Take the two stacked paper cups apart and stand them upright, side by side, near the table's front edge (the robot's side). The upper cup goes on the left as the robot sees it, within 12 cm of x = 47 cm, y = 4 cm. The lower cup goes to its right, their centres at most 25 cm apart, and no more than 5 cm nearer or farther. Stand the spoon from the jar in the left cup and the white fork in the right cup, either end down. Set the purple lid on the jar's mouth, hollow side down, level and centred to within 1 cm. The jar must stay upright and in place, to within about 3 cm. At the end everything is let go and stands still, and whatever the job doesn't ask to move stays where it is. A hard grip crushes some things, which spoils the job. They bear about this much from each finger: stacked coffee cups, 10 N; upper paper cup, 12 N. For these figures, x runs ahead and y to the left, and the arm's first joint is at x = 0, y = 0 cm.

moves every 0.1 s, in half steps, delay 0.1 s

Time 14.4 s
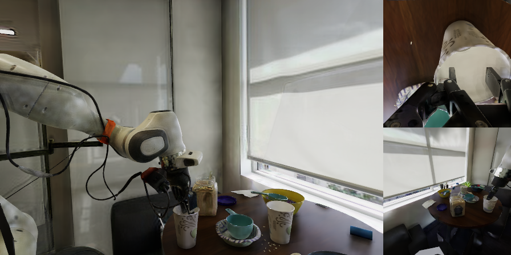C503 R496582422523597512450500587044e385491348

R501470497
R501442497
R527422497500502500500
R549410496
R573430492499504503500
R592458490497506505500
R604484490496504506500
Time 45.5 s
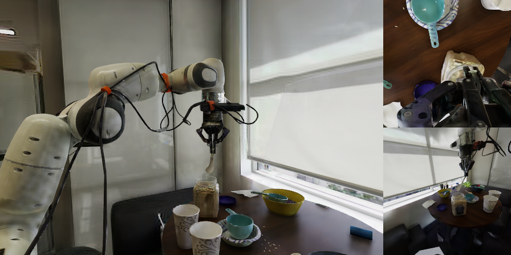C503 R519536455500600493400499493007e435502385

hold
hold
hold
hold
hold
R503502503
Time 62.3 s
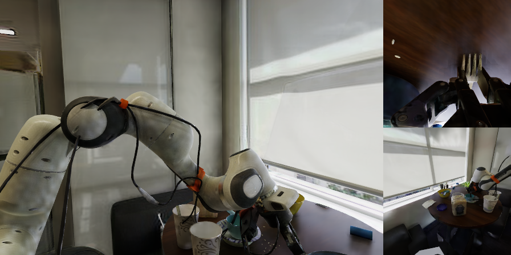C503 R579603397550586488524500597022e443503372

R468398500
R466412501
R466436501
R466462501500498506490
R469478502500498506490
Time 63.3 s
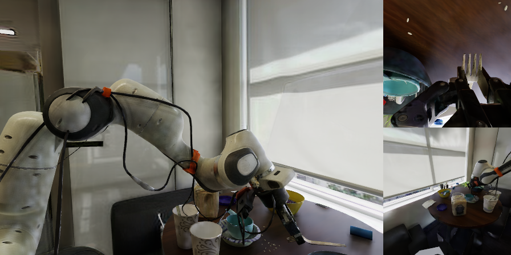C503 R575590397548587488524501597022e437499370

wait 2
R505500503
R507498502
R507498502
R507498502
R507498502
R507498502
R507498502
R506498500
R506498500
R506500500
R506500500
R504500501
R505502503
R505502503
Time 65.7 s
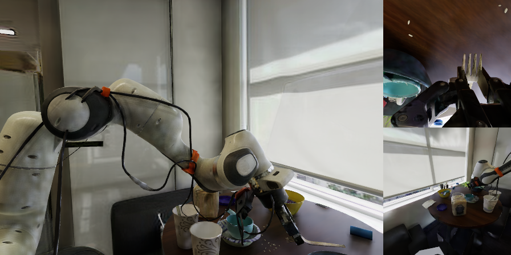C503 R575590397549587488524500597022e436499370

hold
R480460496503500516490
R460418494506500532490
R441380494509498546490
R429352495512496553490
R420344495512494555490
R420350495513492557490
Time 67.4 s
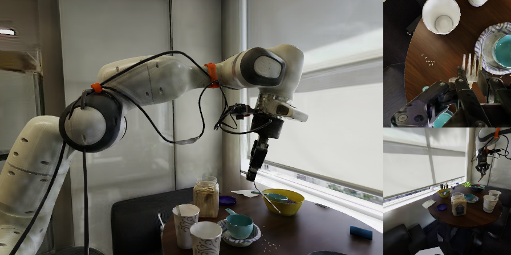C503 R535543393467594503525506597022e447504368

R402490491514496535490
R393490490514496535490
R408492489512496530490
R403490488512496530490
R395490489513496532490
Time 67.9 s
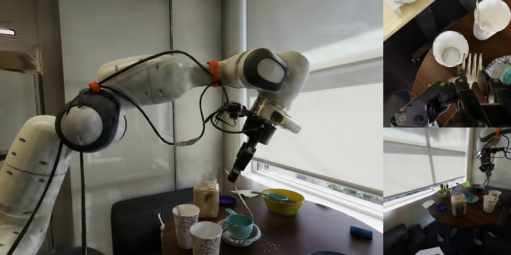C503 R523543392451587506523507597022e446504367

R387490490513498533490
R382490489513498533490
R395508489514498529490
R408526491512498523490
R430548494510498518490
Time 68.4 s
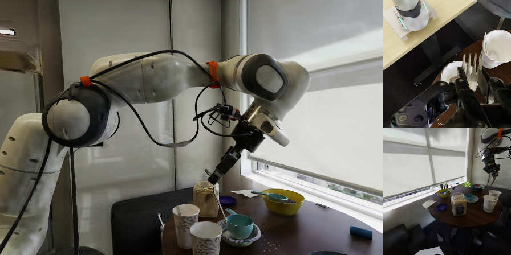C503 R509545390437577508522507597022e442501365

R448564496510498511490
R464580499510500505490
R469590502509500501490
R471574501508498499490
R470568499506498500490
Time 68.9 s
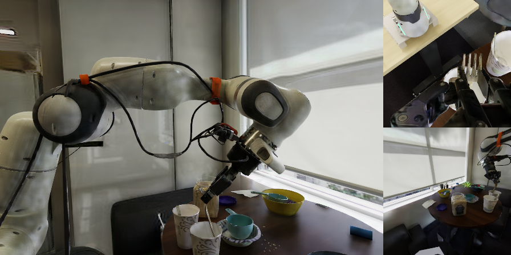C503 R506560390433574510522507597022e440499364

R470560499506498498490
R472556497505498496490
R473546496505498496490
R473536496503496497490
R475528496503496497490
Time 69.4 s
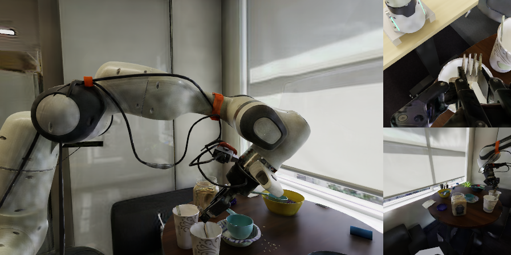C503 R505571390433573511523506597022e439499364

R477522495503496497490
R479520494503496497490
R479514494503496497490
R479512494503496497490
R481512494503496497490
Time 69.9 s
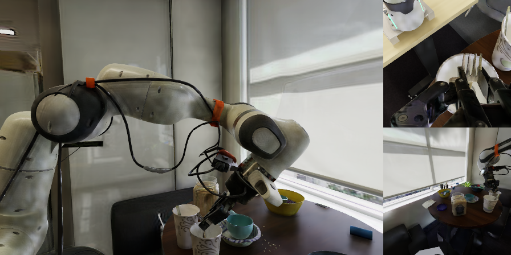C503 R505575390433573512523505597022e439499364

R481514494503496497490
R481512494503496497490
R481506494503496497490
R481502494503496497490
R481498494503496497514
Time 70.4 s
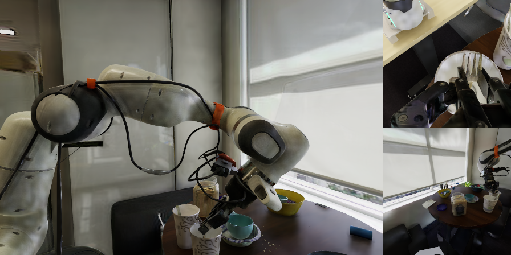C503 R505577390433573512523505597022e438499364

R483498493503496497510
R484496495501496497510
R487496494
R492498496
R497500497
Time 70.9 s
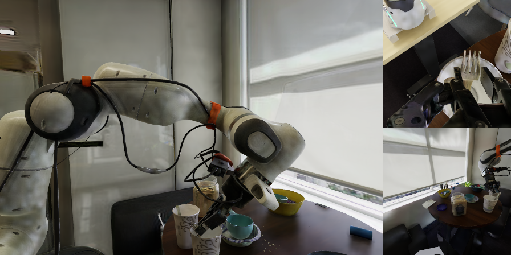C503 R502577390433574511521504598031e437498363

hold
R504502499
R504502501
R504502501
R504502501
R504502501
R504502501
R504502501
R504502501
R504500501
R504500501
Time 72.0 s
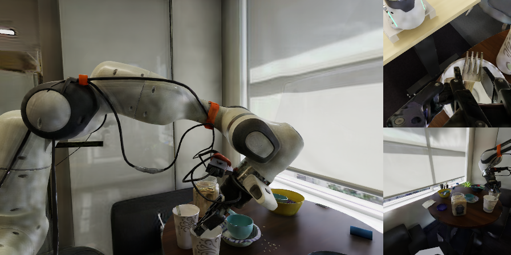C503 R502577390433574511521504598031e436497363

R504498501
R504498501
R504496501
R504496501
hold
hold
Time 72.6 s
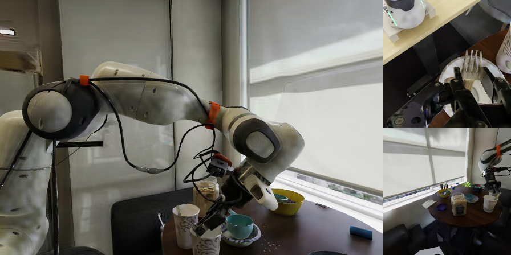C503 R503577390434574511521504598031e436498363

hold
hold
hold
R496498499
R496498499
R496498499
R496498499
R496498499
R496498499
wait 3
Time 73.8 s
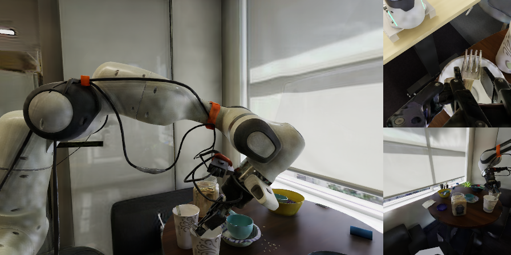C503 R503577390433574511521504598031e436498363

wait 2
R510472499
R522442497
R542426511500500494500
R560424526497500486500
R566456552497502480500
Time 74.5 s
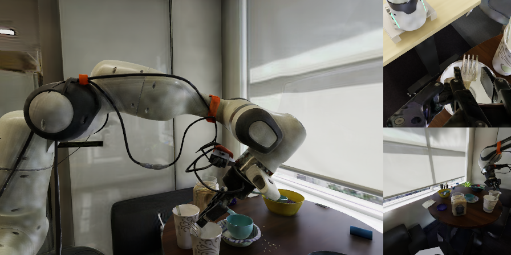C503 R506568390435575511520503598031e437498364

R565486575496500476500
R562512591495500474500
R551522576496500480500
R551528576495502479500
R555528574495502474500
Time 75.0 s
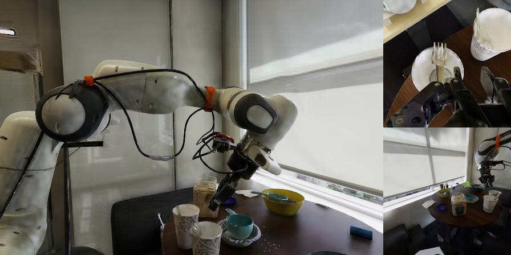C503 R513566402445583508518502598031e438499367

R562528583496502470500
R549520564496502476500
R546518569496502476500
R548520574495502472500
R557522586495502468500
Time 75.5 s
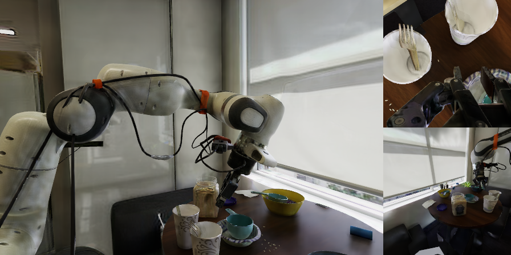C503 R520569414457590506517501599031e438500370

R543518570496502476500
R540518575496502476500
R543518578497504473500
R551518588498504469500
R539516571498502475500
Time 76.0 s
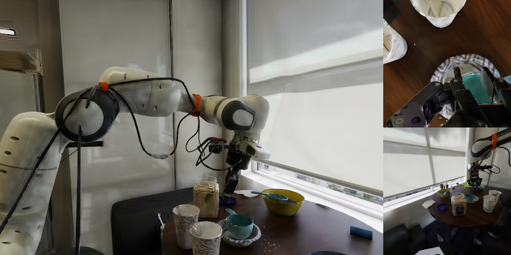C503 R527572428472596504516501599031e438500374

R534516575496502476500
R536514581497502473500
R542514593498502469500
R534512575498502475500
R531512580498502475500
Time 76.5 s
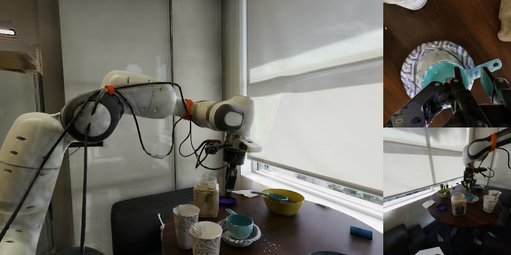C503 R531574441487599501514501599031e437501378

R534512583498502475500
R538512595499502471500
R532510576501502477500
R530512583501502477500
R533510586500502475500
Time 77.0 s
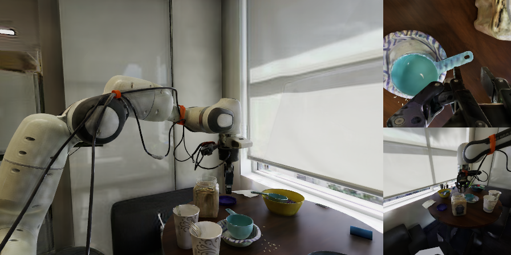C503 R534575454500600499513501599031e437503383

R537510597501502470500
R529510581501502477500
R529512585501502477500
R532510588500502475500
R538510599501500470500
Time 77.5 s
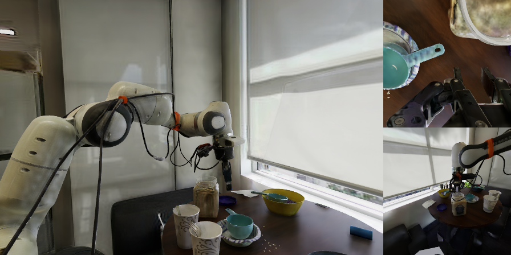C503 R538576467515599497512501599031e438505389

R529510581501500477500
R529512585501500477500
R533512590502500474500
R538510599501500470500
R531510580502502476500
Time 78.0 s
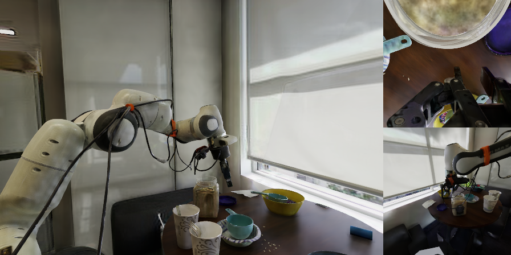C503 R541577482530595496511501599031e439510396

R525516587502500474500
R524518591501500470500
R524520602499500466500
R517518583502500474500
R505528583501498472500
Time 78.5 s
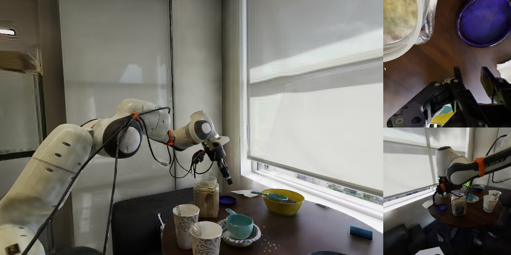C503 R543579496544589494510501599031e439516404

R500534580502498468500
R493538580501498466500
R491534566502498474500
R484536554501498478500
R484530539502498482500
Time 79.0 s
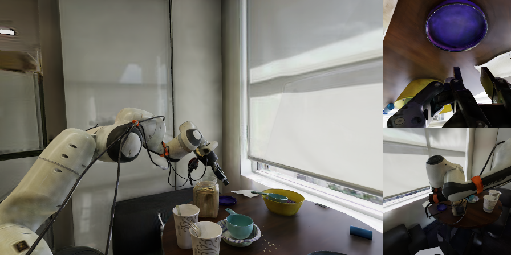C503 R541585507558581493509502600031e436521411

R486528532502498482500
R484528527503498484500
R482528521502496489500
R483528518503496491500
R484526514504496492500
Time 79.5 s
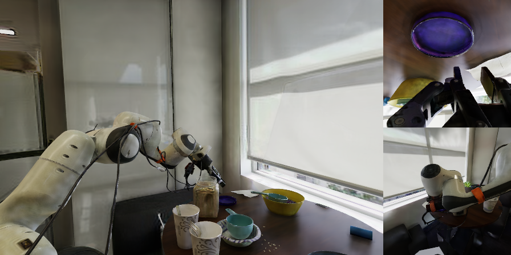C503 R538588512565575493509502600031e433523415

R485524513504498492500
R483524512502498493500
R484524514502498493500
R485522511503496495500
R491518510
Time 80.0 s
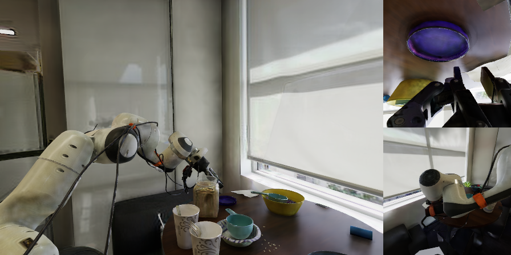C503 R536590514568572492509502600031e432523416

R494514506
R497512503
R497512503
R495512504
R492512503
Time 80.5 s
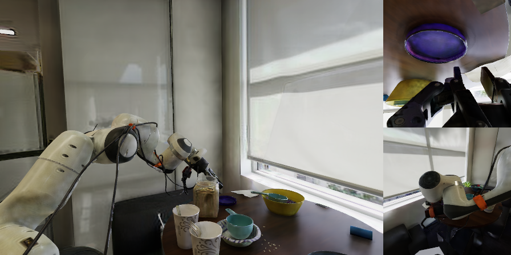C503 R537591514569572494508501600031e431523416

R494508500
R493502498
R497496497
R499494496
R499494496
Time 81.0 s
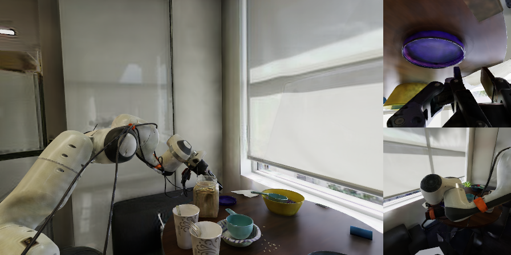C503 R536592515569572495507500600031e431523416

R499494496
R497498499
hold
hold
hold
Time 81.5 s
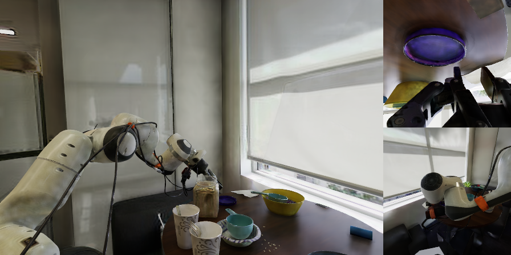C503 R536592514569572495507500600031e431523416

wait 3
R510510499
R522522497
R533532497
R544540498
R545544502
R544544504
R535536509
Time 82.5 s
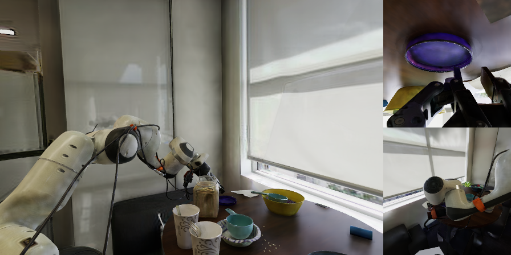C503 R539597512569573494508501600031e433524416

R527528512
R522522516
R520518516
R522518516
R522520514
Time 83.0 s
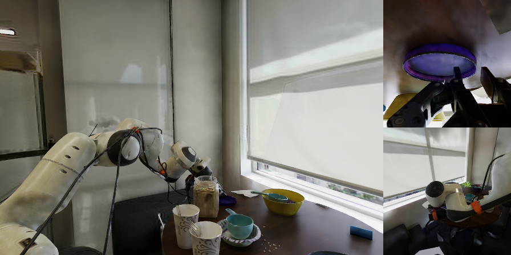C503 R540601512568573494507502600031e434526417

R522516514
R522512514
R522506514503502497468
R520504514503502497468
R519502513503500497472
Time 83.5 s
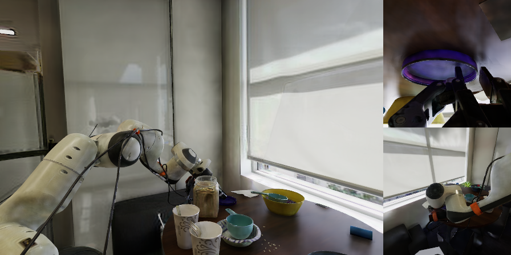C503 R542603512569573494508501600013e434527418

R515502512501500497482
R509502508501500497493
R504502505
hold
hold
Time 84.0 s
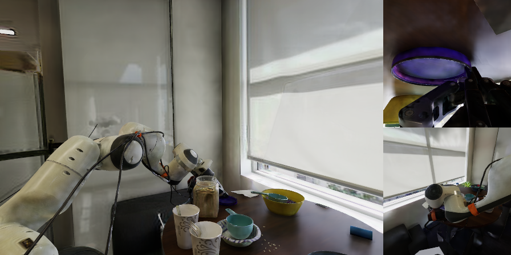C503 R543603514570572495508500600003e435529418

R497502497
R497502497
R497502497
R497502497
R497488497
R497472497
R491452497
R487430498
R477412495
R466400493
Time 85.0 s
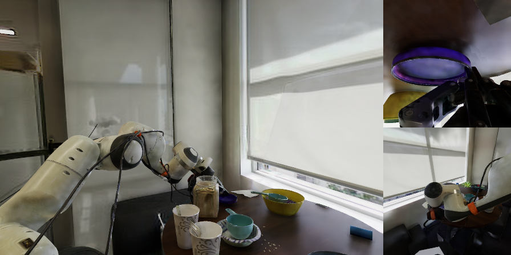C503 R544598515571571497507497600003e435528418

R465420489493500504497
R468446487494500506497
R474472486492500507497
R480490484492500509497
R482496483492500509497
